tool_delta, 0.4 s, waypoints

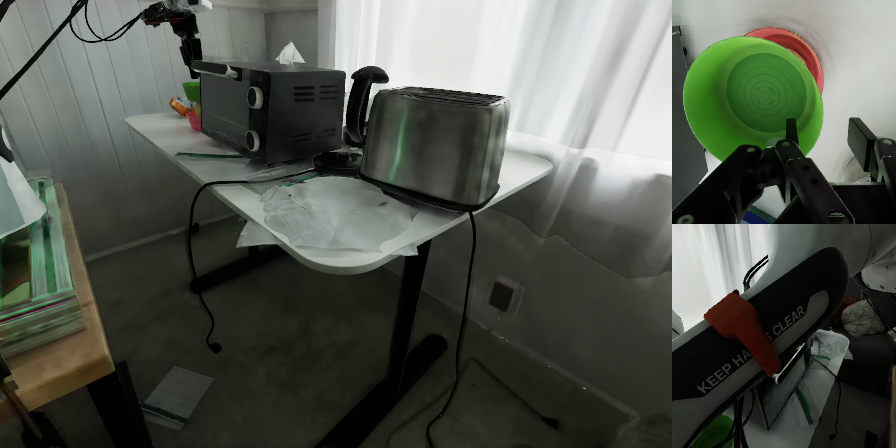R -442 101 1142, 14 98 -15, -61 20 77, 42. Camera 258, 2 48 88, 100 -3 0

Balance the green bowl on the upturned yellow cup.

R505490436499502500546
